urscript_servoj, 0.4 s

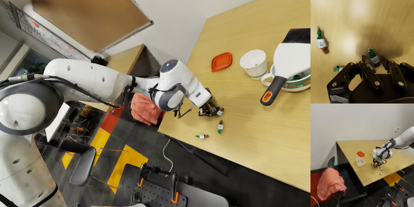R joints -8 43 -11 -116 19 157 54, 528 -195 21, -2 2 -100, 100 1 -2, 46. Camera 214 -519 636, 38 71 -59, 25 -69 -67
servoj([-0.1391, 0.7541, -0.1904, -2.0323, 0.3380, 2.7481, 0.9462])
rq_move(122)

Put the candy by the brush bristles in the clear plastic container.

servoj([-0.1349, 0.7781, -0.1908, -2.0155, 0.3471, 2.7743, 0.9707])
rq_move(133)
